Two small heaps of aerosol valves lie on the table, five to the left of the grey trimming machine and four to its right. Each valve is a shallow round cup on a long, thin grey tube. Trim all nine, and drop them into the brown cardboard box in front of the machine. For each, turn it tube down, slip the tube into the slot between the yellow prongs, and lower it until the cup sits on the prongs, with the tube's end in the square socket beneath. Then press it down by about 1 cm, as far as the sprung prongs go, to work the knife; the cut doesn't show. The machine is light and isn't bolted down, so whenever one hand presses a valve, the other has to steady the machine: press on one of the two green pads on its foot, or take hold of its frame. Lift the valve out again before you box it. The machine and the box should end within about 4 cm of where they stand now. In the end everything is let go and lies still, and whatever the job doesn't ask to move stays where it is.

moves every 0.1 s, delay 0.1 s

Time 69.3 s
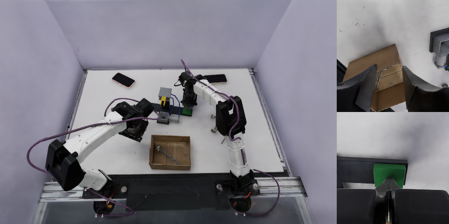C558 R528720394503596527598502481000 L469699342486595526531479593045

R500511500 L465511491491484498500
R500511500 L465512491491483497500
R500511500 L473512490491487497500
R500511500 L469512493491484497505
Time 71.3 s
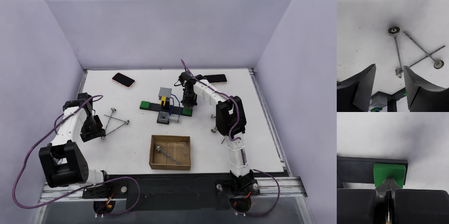C558 R528720394503596527598502481000 L420708349485599502448491585049

R500511500 L499517499496494494505
R500511500 L498519498496493494500
R500511500 L499520497495493494500
R500511500 L500518496496494494500
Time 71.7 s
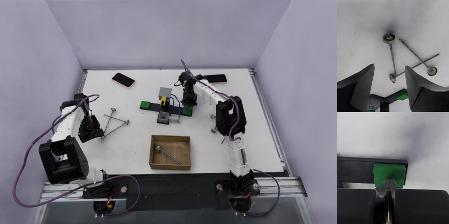C558 R528720394503596527598502481000 L417710351486599501443492582054

R500511500 L501518496495494494500
R500511500 L501518495495494494500
R500511500 L501518495495494494500
R500511500 L503516495496496494500
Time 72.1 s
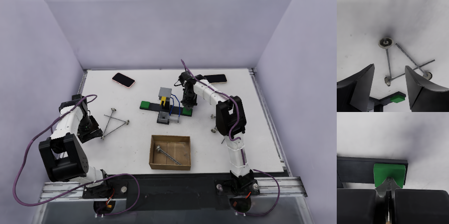C558 R528720394503596527598502481000 L415712351487599499438492578054

R500511500 L505514494496497494500
R500511500 L508512494496499495500
R500511500 L508512493496499495500
R500511500 L509512493495499495500
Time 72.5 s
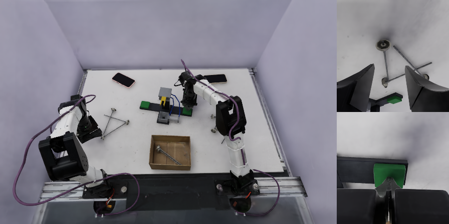C558 R528720394503596527598502481000 L413713352487599500436492577054

R500511500 L509512492495499495500
R500511500 L508510493496499495500
R500511500 L506506495497500496500
R500511500 L504502497
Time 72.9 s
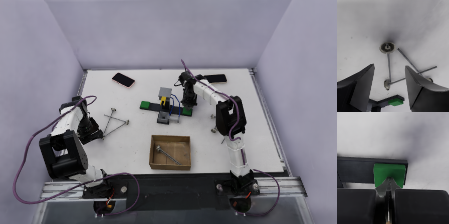C558 R528720394503596527598502481000 L415716350491600496435497576054

R500511500
R500511500
R500511500
R500511500
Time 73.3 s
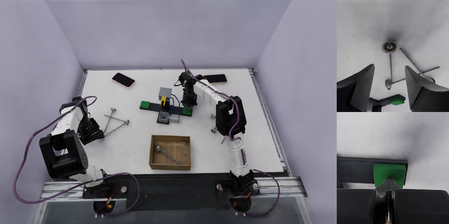C558 R528720394503596527598502481000 L416716350493600496435498576054

R500511500 L499509499499500501495
R500511500 L498518499499500501495
R500511500 L498519499
R500511500 L497519503
R500511500 L496515507503500502500
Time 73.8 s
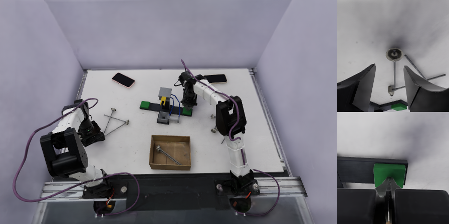C558 R528720394503596527598502481000 L417720348494600493435502576049

R500511500 L496515507503499502500
R500511500 L496514506503499502500
R500511500 L496513507503499502500
R500511500 L496511507503500502500
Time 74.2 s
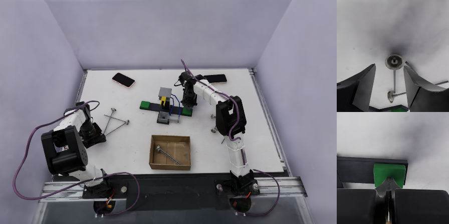C558 R528720394503596527598502481000 L417725348494600493435502576049

R500511500 L496510507503500502500
R500511500 L496510506503500502500
R500511500 L496509505502500502500
R500511500 L496506505502500502500
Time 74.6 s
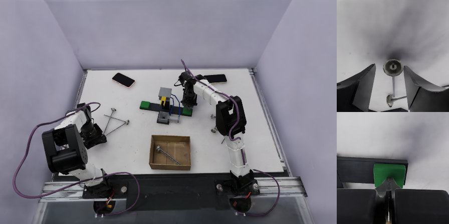C558 R528720394503596527598502481000 L416728348494600493435501576049

R500511500 L496503505
R500511500 L497502505502500502500
R500511500 L497501504
R500511500 L497501504
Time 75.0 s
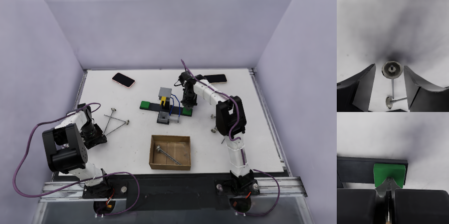C558 R528720394503596527598502481000 L416728349493600494435500576049

R500511500 L497501503
R500511500 L498501502
R500511500 L498501500
R500511500
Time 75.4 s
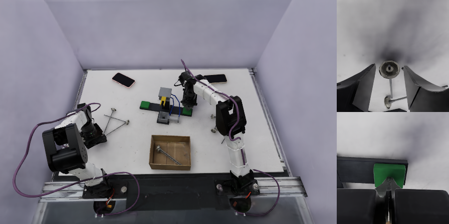C558 R528720394503596527598502481000 L416729350493600495435499576049

R500511500
R500511500
R500511500
R500511500
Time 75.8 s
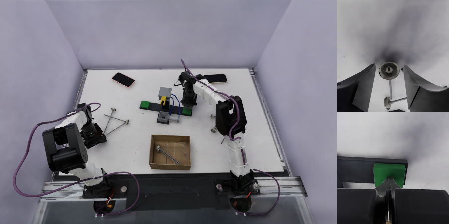C558 R528720394503596527598502481000 L415729350492600495435499576049

R500511500 L500499500500500500460
R500511500 L500499500500500500460
R500511500 L500499500500500500463
R500511500 L500500500500500500470
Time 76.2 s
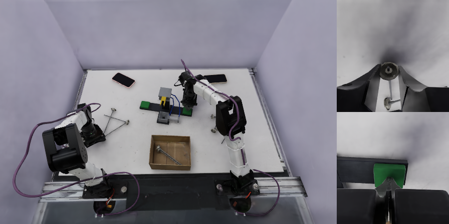C558 R528720394503596527598502481000 L415729350492600495435498576031

R500511500 L500500500500500500470
R500511500 L500500500500500500470
R500511500 L501487504501501501490
R500511500 L502474507502502502490
R500511500 L505463510505508507490
R500511500 L508453513509514511490
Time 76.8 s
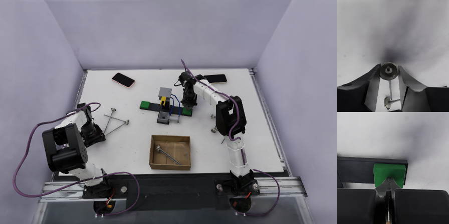C558 R528720394503596527598502481000 L415726351490599495436498577031

R500511500 L513451512512518514490
R500511500 L514452510512520516490
R500511500 L515456509512521517490
R500511500 L516459510512521517490
